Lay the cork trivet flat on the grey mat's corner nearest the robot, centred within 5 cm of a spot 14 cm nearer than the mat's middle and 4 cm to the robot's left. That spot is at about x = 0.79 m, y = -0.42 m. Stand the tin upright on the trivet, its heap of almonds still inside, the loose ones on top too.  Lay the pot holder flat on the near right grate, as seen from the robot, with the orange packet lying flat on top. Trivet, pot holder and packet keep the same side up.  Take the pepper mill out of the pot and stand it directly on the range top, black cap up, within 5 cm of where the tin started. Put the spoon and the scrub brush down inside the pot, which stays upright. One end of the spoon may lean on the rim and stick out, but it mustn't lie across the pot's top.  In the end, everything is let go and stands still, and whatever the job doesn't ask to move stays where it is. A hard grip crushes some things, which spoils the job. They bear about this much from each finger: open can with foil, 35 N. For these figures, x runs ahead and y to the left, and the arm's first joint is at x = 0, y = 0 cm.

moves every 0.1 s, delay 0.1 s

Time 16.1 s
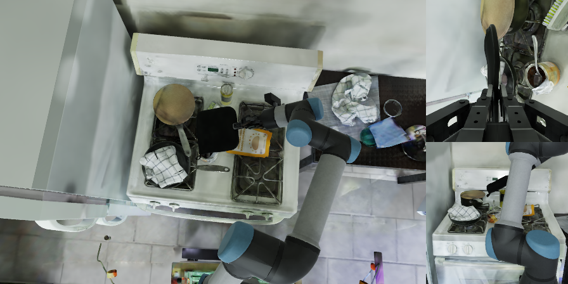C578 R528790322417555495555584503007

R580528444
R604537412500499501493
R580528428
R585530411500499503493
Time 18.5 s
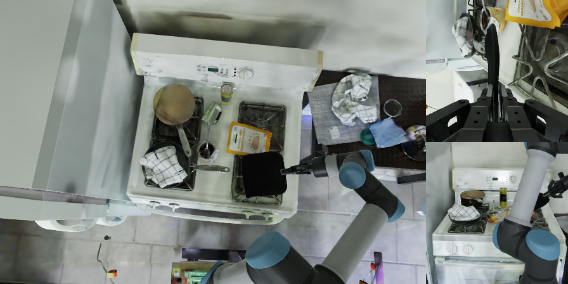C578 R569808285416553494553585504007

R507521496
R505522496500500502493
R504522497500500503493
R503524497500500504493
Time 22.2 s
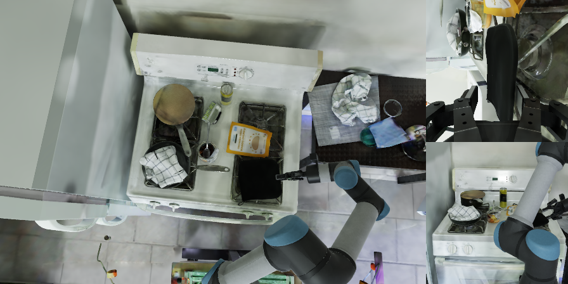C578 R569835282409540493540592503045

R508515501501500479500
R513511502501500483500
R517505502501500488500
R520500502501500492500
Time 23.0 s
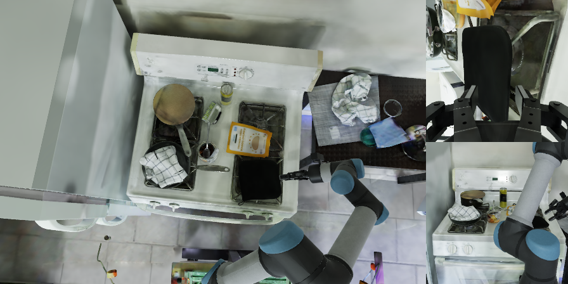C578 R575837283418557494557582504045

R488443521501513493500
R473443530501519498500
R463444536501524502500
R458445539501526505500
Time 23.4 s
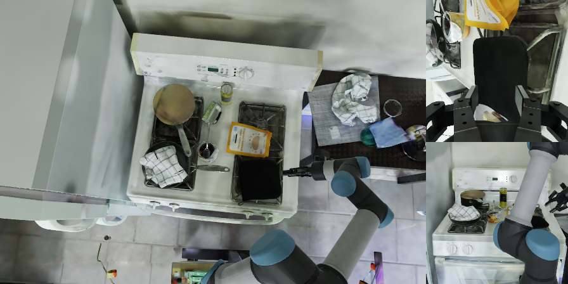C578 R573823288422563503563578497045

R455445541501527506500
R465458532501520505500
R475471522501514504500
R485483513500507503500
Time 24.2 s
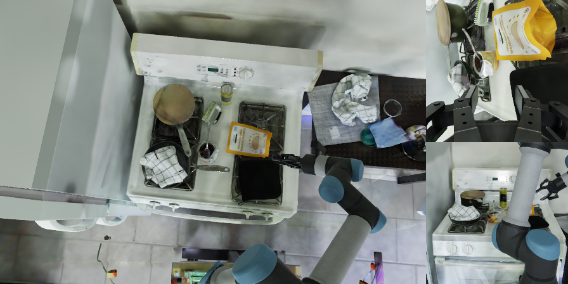C578 R562810298422559522557581484045

hold
hold
hold
R498501505
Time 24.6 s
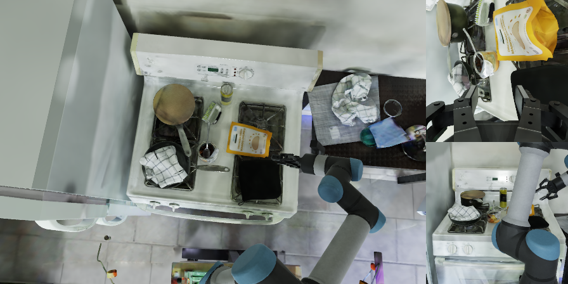C578 R562809298422559522557581484045

R491503518500500499500
R479506538499501498500
R462510561498501497500
R441512583498502496500
R418513599499501496500
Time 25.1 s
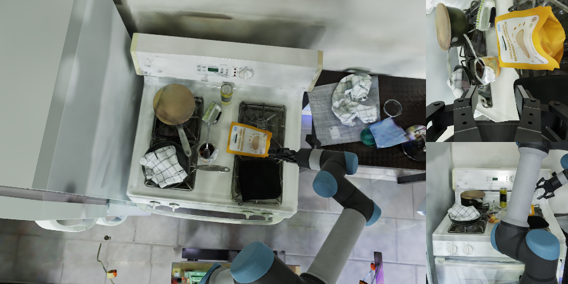C578 R557810305423560522558580483045

R430510580499501497500
R412509584
R395507584501501500500
R413506566
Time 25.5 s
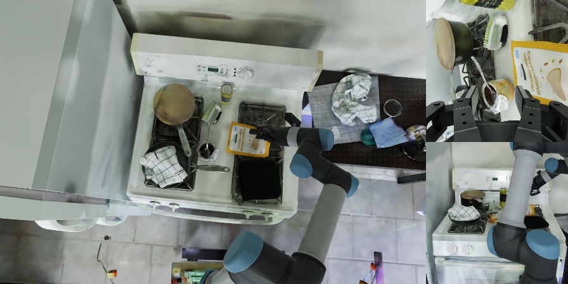C578 R536813329426563522560578482045

R397504566501500502500
R387503560501500503500
R409503545501499503500
R405502540501499504500
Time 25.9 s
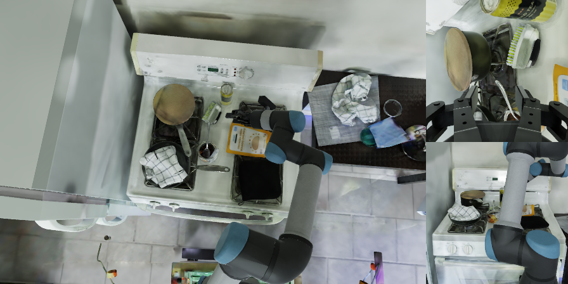C578 R511814344425562523559579483045

R412501531500499504500
R426501524500499504500
R447501516
R468502510
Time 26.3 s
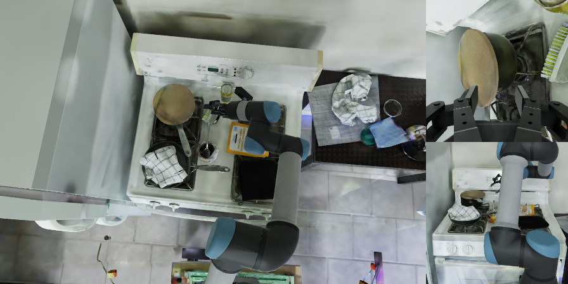C578 R491813351423559522557580484045

R483502506
R493503503
R497503502
R499503502
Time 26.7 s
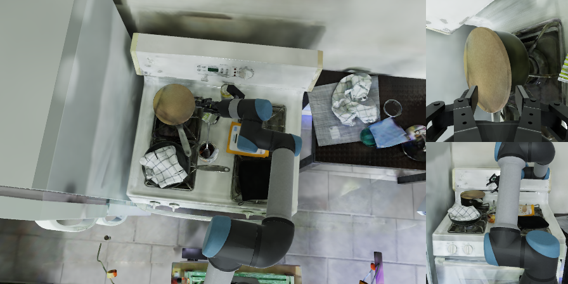C578 R487813352422559522556581484045

R500502501
R501502501
hold
hold
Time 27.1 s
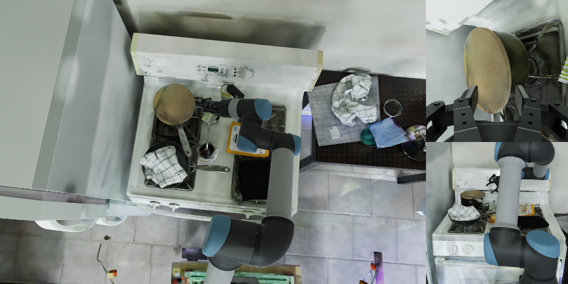C578 R487814353422559522556581484045

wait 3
R497504501
R493508502
R489512502
R489511502
R487513502
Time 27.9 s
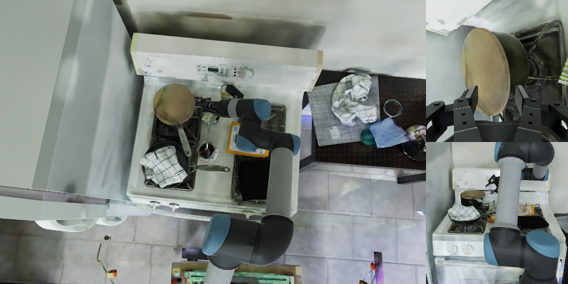C578 R486816353422558522556581484045

R486515502
R484517502
R487514501
R486515502
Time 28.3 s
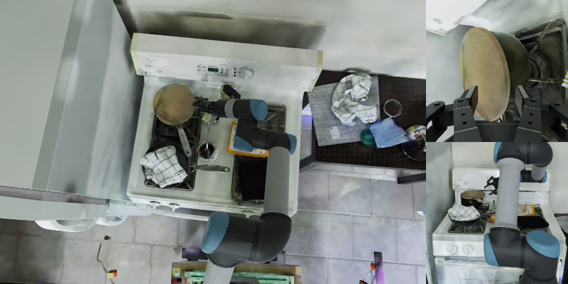C578 R483819354422558522556581484045

R485516502
R483517502
R486514502
R486513502
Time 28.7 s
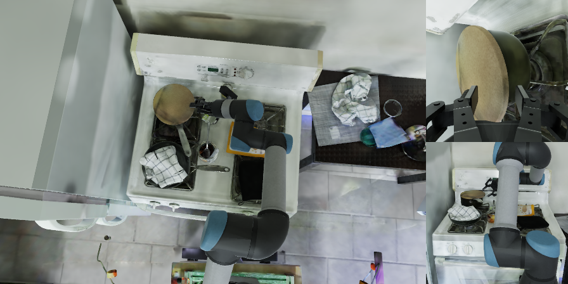C578 R480822355422558522556581484045

R485512503
R486511503
R487510503
R489508502
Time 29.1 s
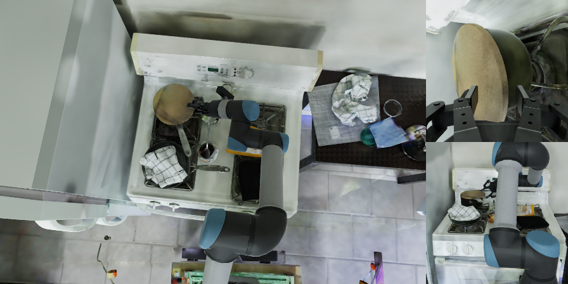C578 R477825355422558522556581484045

R492506502
R494504501
R495503501
R496502500500500499460
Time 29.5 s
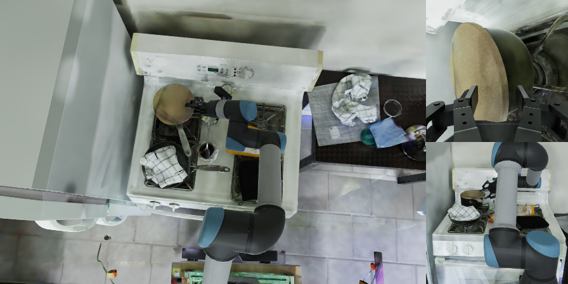C578 R475826356422558522556581484045

R497501500500500499460
R498501500500500500460
hold
R499500500500500500467
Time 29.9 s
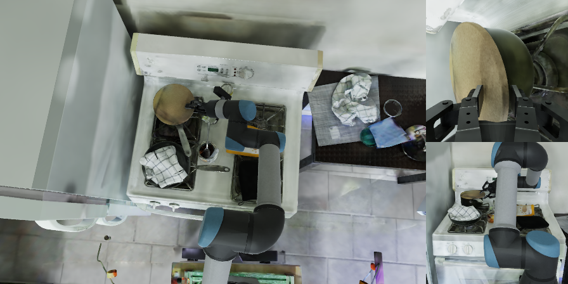C578 R475826356422558522556581484027

R499499499500500500473
R499499499500500500473
R499500499500500500473
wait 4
R499486497501500504490
R499472496502500510490
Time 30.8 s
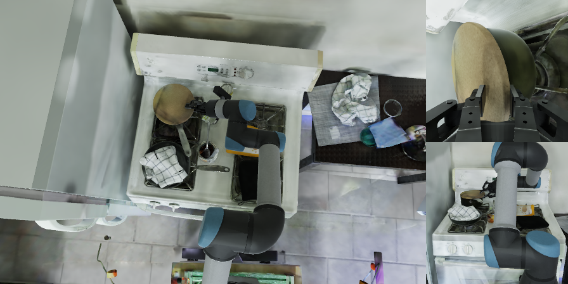C578 R475825356422558522556581484026

R500459495504500515490
R501449495505500518475
R502444495506500520478
R502442495506500520482
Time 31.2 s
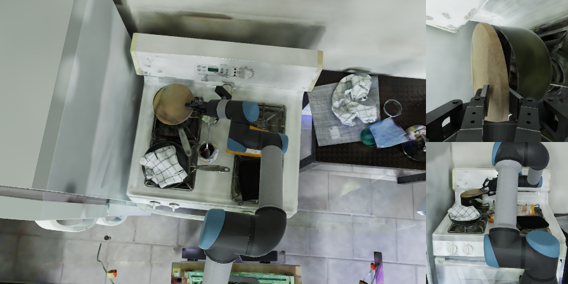C578 R474816355415547524545588487017

R517439487504506515483
R533437479502512510485
R547435471501518505485
R541449475500516502485
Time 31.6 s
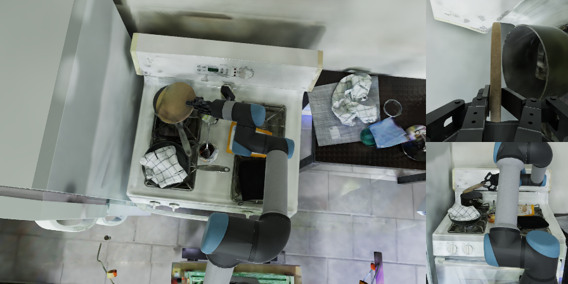C578 R477804353411537528535593488014

R546448472499518501490
R549447470499519500490
R555443467498521499490
R560438464498523499490
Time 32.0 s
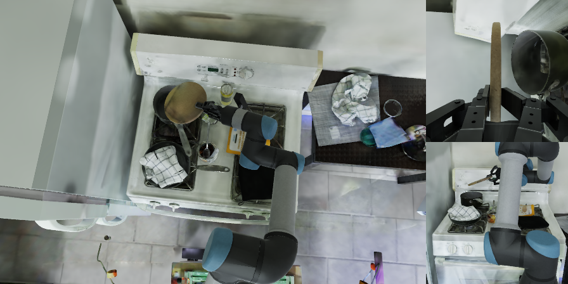C578 R489790345417536543531593481014

R548451471499518499490
R549450470499519499490
R551448469499519499490
R556443466498521499490
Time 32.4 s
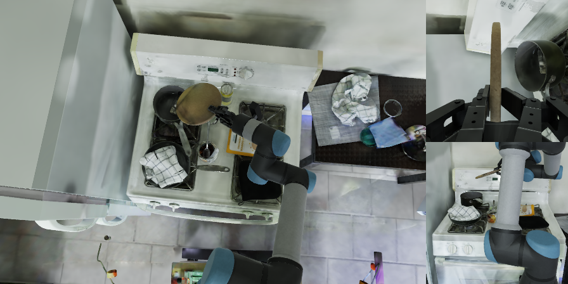C578 R500779338424538554529593476014

R560439464498523498490
R547452471498518499490
R549451470498519499490
R550449469498520499490
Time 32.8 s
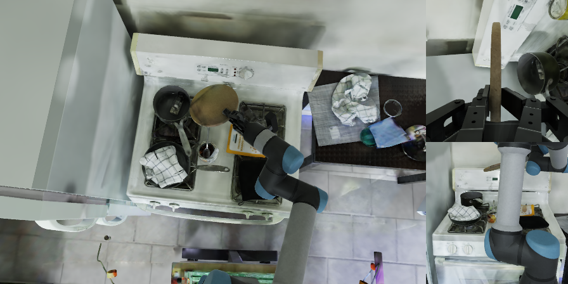C578 R514764330436540566525592469014

R556444466498522499490
R560439463498523499490
R548452470499518499490
R549451469498519499490
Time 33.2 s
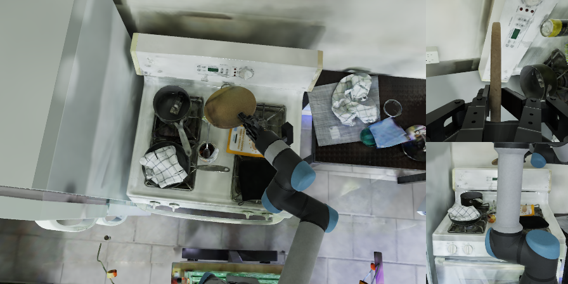C578 R525753324447541574520591464014

R550450468498519499490
R555445465498522499490
R560440462498523499490
R547452469498518499490
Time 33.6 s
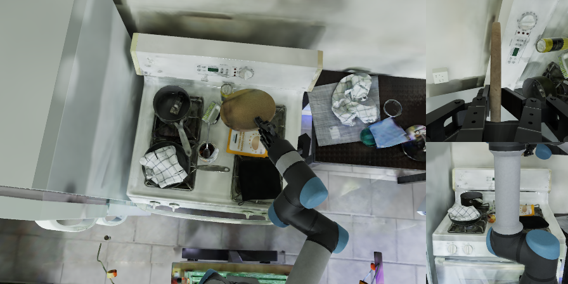C578 R537741316460543581515590459014

R549450468498519499490
R535463477499513499490
R524474484499510499490
R514483490500506499490
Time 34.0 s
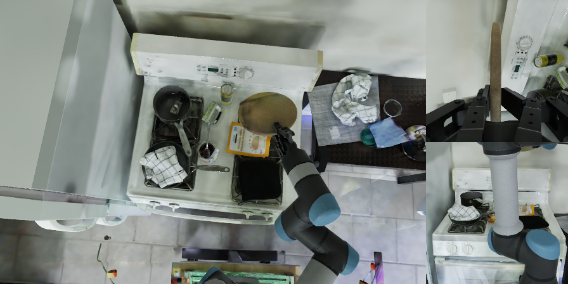C578 R548731309473545585509589456014

R508490494500503499490
R504494497
R503496498
R502497499
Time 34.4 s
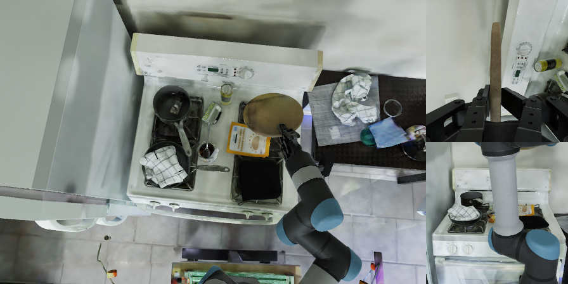C578 R551728307476545586508589455014

R501498499
hold
hold
hold
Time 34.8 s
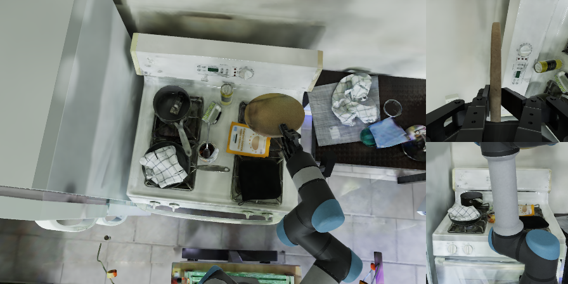C578 R551727307477545586509589456014

hold
R504504504
R517513512500502500490
R537527524499505500490
R562546538499508500490
R587568549498511500490
R575559541499509500490
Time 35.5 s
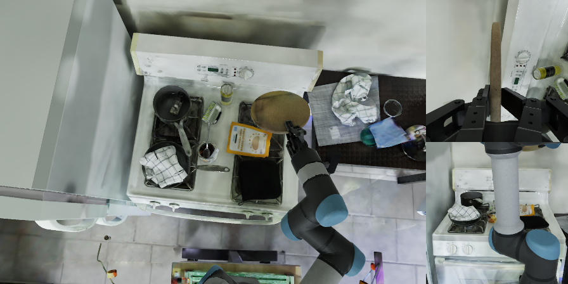C578 R561734313480546587507589455014

R591577545498511499490
R605597546498513499490
R587582536499511499490
R602604536498513499490
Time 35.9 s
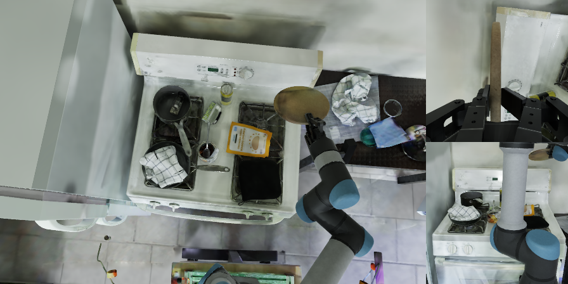C578 R583753325489547588503588453014

R575580525499510499490
R590604523499513499490
R568581516499510500490
R583608513499513500490
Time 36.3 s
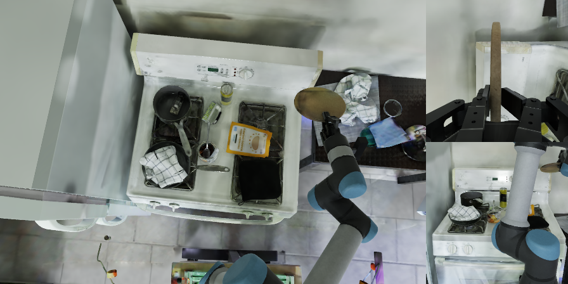C578 R603775331497548588500588452014

R563585508499510500490
R575610504499512500490
R557586501499510500490
R566610495499512499490
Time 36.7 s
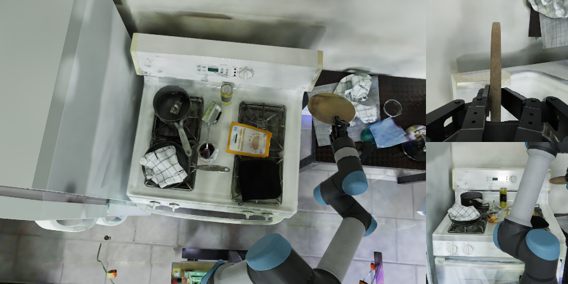C578 R620797333505549587495587452014

R570628487498514499490
R556606488499511499490
R555616481499512500490
R549616476499512500490
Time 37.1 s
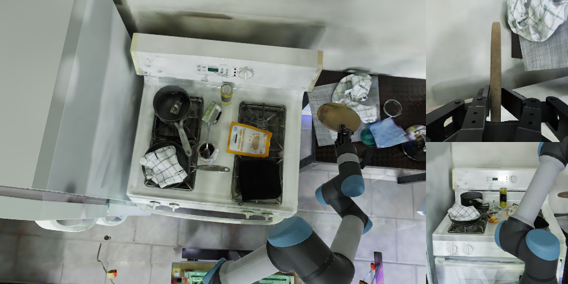C578 R635824331514549586491587451014

R537591479499510500490
R533589477499510500490
R526578478499508500490
R519563481500507500490
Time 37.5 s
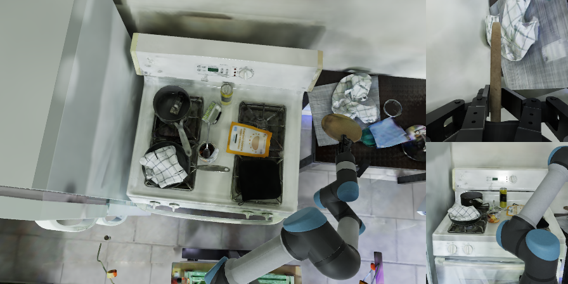C578 R645846326522550584487587452014

R513545486500505500490
R507528491500503500490
R504516495
R502509497
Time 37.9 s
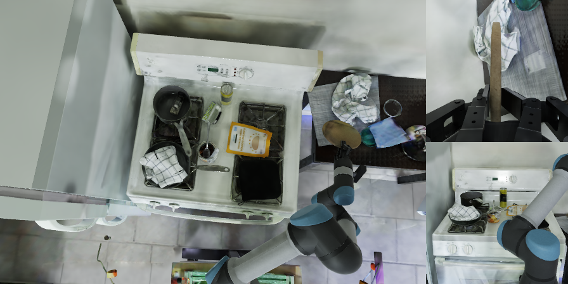C578 R648856323525550583486587452014

R501506498
R500504499
R500503499
R500502500
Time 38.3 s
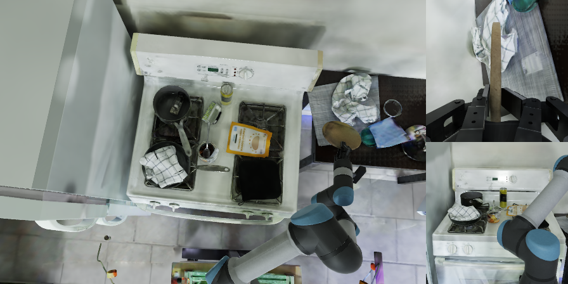C578 R648857322525550583486587452014

hold
hold
hold
hold
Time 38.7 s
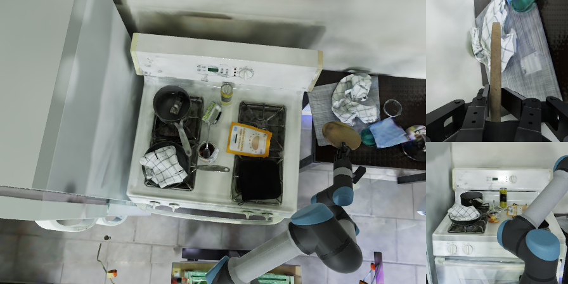C578 R648858322525550583485587452014

hold
R500505501501500499490
R500511502503500499490
R500517503504500499490
R500517503504500499490
R500519503504500499490
R500520503505500499490
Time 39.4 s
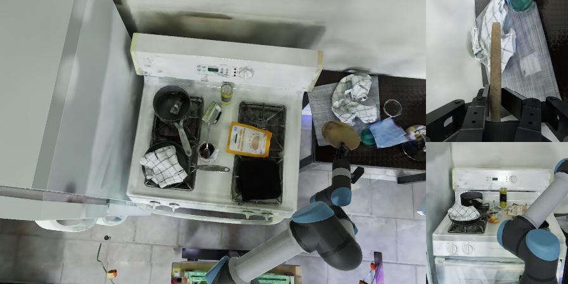C578 R648861323526547584486588455014

R501522503505500498490
R501519502505500498490
R501520502505500498490
R501521502505500499490
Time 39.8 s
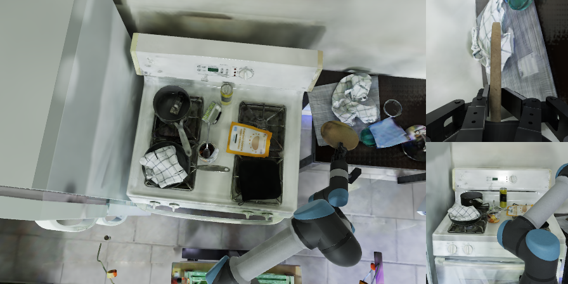C578 R648866324526543586487590458014

R501522503505500499490
R501519503504500499490
R501520503505500499490
R501521503505500498490
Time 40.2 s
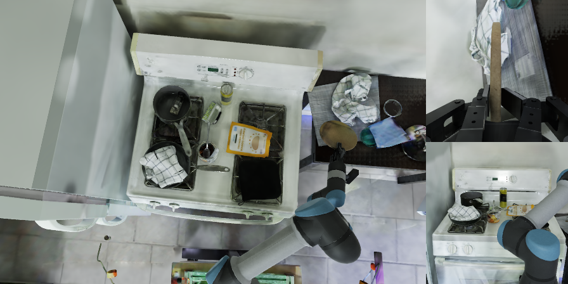C578 R648870324527540588488592462014

R500522503505500498490
R500519502504500498490
R500519502503500499490
R500519501
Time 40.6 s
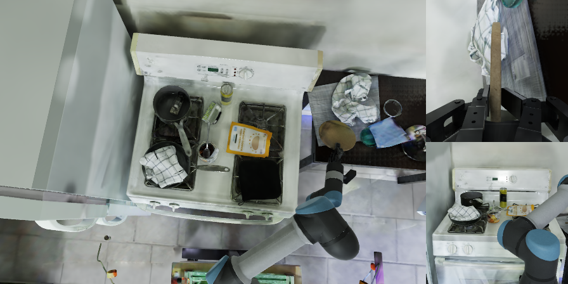C578 R649876325528536589490593465014

R500518501
R500516501502499500490
R500513500
R500509500
